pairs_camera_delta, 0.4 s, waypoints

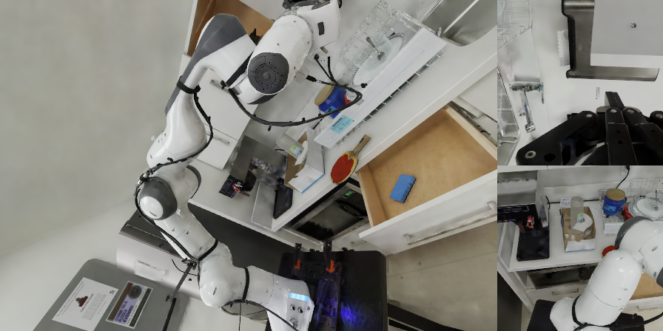R 167 -413 507, 40 -76 51, -86 -51 -8, 0. Camera 544, -89 -43 -15

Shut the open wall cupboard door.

position x=+24 y=-51 z=+18 rotation rx=+0.2 ry=-1.6 rz=+0.2
